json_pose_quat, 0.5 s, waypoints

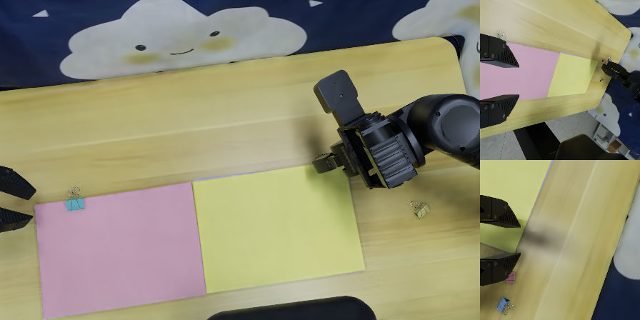R 354 -174 76, 19 9 -98, 38 -93 -1, 43. L 311 339 195, -30 -71 -64, -90 -2 44, 45. Camera 156 25 1018, 22 -3 -98, -13 -99 0
{"right": {"position": [0.354, -0.174, 0.076], "rotation": [0.027, -0.976, -0.189, -0.103], "gripper": 0.043}, "left": {"position": [0.311, 0.339, 0.195], "rotation": [0.408, 0.705, -0.567, 0.118], "gripper": 0.045}}

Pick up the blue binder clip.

{"right": {"position": [0.363, -0.312, 0.052], "rotation": [0.004, -0.999, 0.047, 0.003], "gripper": 0.042}, "left": {"rotation": [0.407, 0.705, -0.568, 0.119], "gripper": 0.046}}
